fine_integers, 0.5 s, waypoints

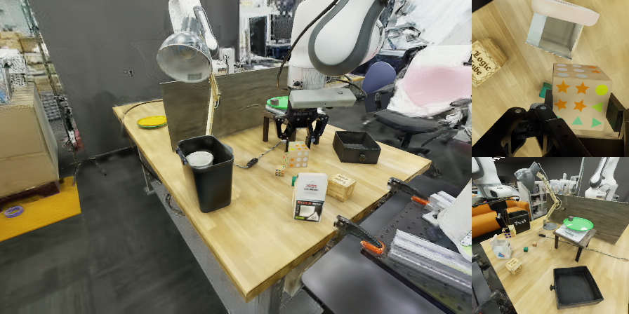R 392 94 180, 1 0 -100, 53 85 0, 56. Camera 28 568 479, 70 -51 -50, -59 -80 -2
39150,9445,17967,8673,30102,28,5583

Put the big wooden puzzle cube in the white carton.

36310,9853,18506,12113,29006,-123,1620
